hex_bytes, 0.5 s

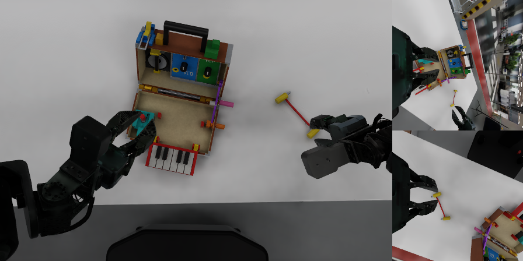R 303 792 132, -13 97 22, -38 -26 89, 29. L -93 669 139, 42 63 66, 85 -2 -53, 25. Camera 843, 2 98 17, 100 -2 0

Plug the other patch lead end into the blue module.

8197F680A6BD80D9E4B2E86B9CCA167368788B2BAE
